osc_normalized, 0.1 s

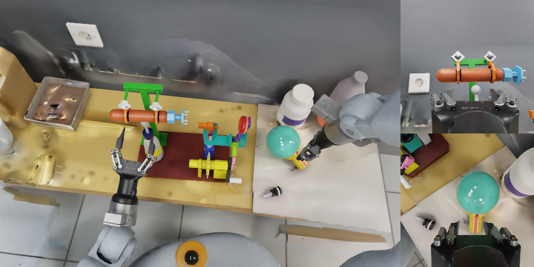R 391 -395 118, 16 12 -98, 57 -82 -1, 49. L 511 71 230, 86 -37 35, -38 -92 -4, 77. Camera 84 -4 991, 45 -10 -89, -23 -97 0

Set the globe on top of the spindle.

[0.006, -0.007, -0.019, 0.000, 0.000, 0.000, 0.04, 0.001, 0.005, -0.001, -0.003, 0.002, 0.004, -0.52]
